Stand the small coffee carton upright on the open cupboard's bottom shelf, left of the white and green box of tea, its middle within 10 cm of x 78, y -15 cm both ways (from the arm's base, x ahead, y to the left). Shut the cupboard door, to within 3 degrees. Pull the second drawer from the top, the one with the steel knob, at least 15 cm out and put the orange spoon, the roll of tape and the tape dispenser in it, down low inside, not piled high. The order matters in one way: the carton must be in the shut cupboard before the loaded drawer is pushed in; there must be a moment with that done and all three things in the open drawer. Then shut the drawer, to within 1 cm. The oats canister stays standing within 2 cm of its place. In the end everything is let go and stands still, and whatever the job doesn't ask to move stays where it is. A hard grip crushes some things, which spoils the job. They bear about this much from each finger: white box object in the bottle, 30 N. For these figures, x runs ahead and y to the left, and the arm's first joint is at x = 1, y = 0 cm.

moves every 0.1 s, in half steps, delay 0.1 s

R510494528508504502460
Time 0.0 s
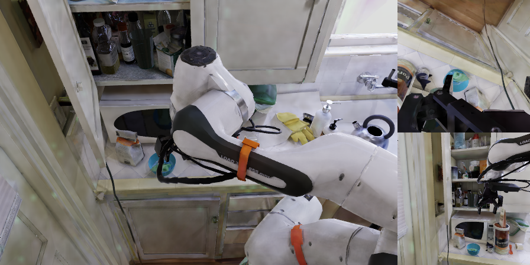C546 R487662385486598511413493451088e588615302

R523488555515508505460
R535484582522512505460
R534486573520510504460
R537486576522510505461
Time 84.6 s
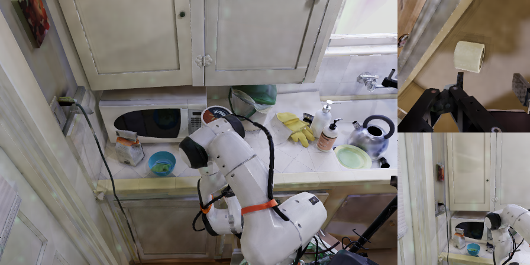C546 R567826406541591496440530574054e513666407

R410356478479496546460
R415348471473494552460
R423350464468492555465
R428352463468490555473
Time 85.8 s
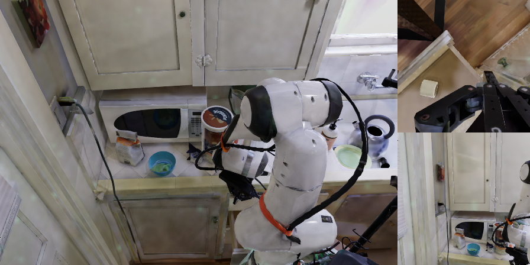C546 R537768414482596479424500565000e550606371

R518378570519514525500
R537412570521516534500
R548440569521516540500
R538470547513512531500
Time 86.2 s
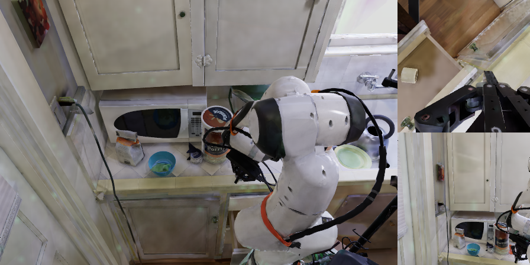C546 R541752427467594494430480569000e552601357

R535488549513510533500
R532498558514510536500
R522504551511508531500
R522512563510506528500
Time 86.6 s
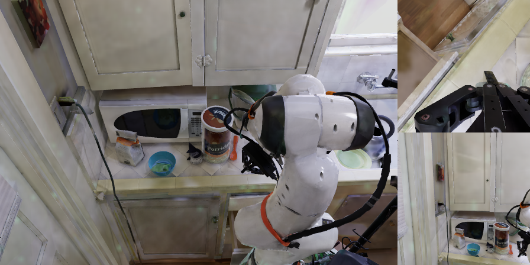C546 R546748435453588507439462569000e555601358

R517516574508506528500
R513516588510506528500
R508520568504504522500
R501524571503502518500
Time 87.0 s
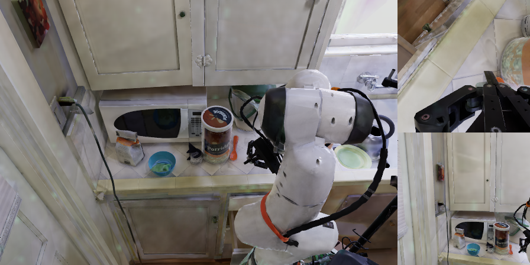C546 R549747446444581516446449567000e558603365

R490526574500502513500
R481524588503502511500
R481524574501500511500
R474526576500500508500
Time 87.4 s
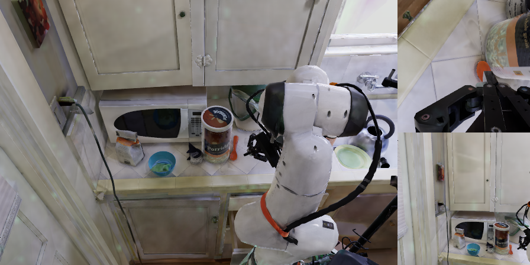C546 R549747458440578521449444565000e560606373

R471528579500498508500
R469528587500500508500
R471528575498498508500
R473530567498498506500
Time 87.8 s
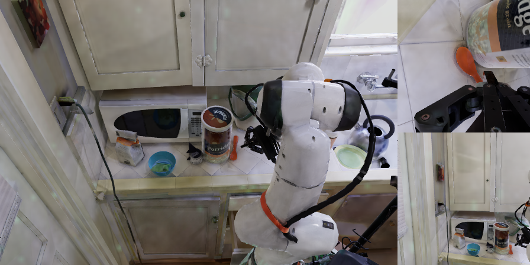C546 R547748470439575524451440563000e560610380

R474530557496500505500
R476528551496500505500
R478526543496500505500
R480524536496500505500
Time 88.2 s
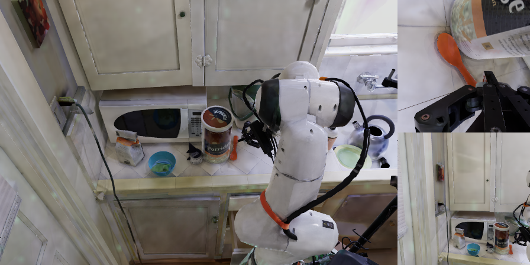C546 R545749478438574525452438562000e560613385

R480524530494500505500
R482522524494500505500
R481522519494498505500
R482522517494500505500
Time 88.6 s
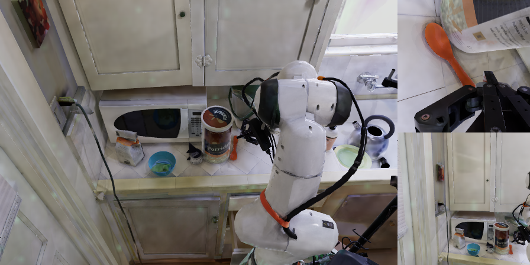C546 R544749482437573527452437561000e561615388

R480522517494500505500
R481522513494500505500
R483520507493498502500
R485520502493498502500
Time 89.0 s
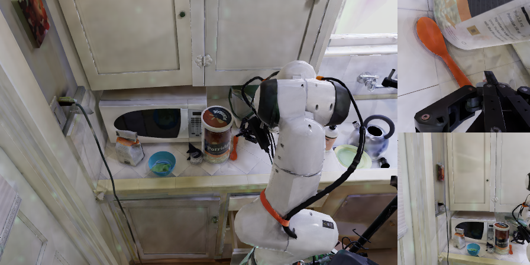C546 R544749485437573528453436561000e561616389

R486520498493498502500
R487520496493498502500
R487520494493498502500
R489518496493498502500
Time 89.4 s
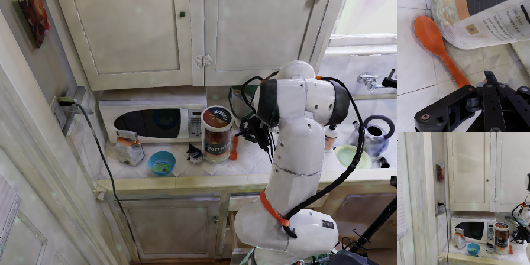C546 R543750485437572527453436561000e561617390

R492514498493500502500
R498508499
hold
R504496499
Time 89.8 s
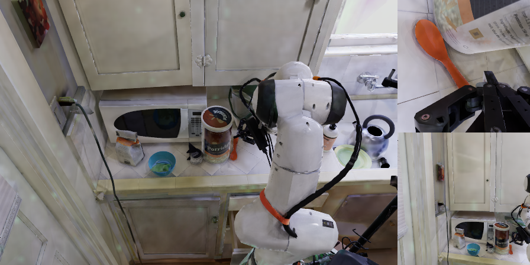C546 R541753485436572525453437562000e560618392

R503494497
R501496496
R499496496
R499496496
